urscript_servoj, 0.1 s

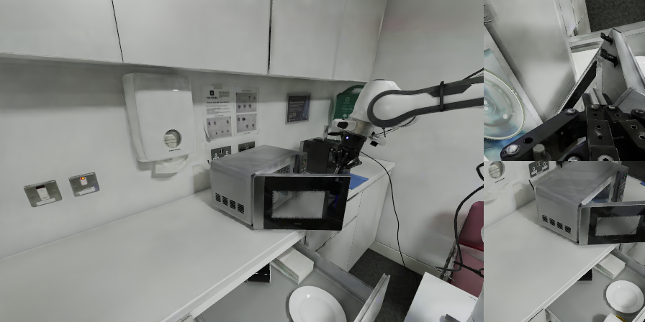R joints 25 -31 -34 -134 -9 120 -79, 463 -79 248, 23 12 -97, -95 25 -20, 0. Camera 136 648 534, 75 -59 -31, -62 -78 -1
servoj([0.4400, -0.5389, -0.5905, -2.3314, -0.1524, 2.0872, -1.3874])
rq_move(254)

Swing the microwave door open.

servoj([0.3957, -0.6805, -0.5043, -2.4369, -0.1589, 2.0123, -1.2785])
rq_move(255)
